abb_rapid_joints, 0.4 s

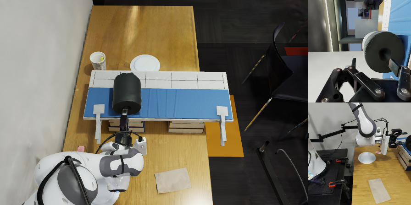R joints 66 44 -45 -135 -147 115 108, 648 102 276, 100 -6 2, 2 1 -100, 78. Camera -24 -15 1369, 56 -1 -83, -1 -100 0
MoveAbsJ [66.5,44.0,-44.7,-134.5,-147.4,114.8,108.4], vmax, fine, tool0;
g_MoveTo 77.8;

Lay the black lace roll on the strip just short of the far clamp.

MoveAbsJ [66.5,46.1,-44.7,-132.2,-147.3,116.9,108.2], vmax, fine, tool0;
g_MoveTo 77.3;
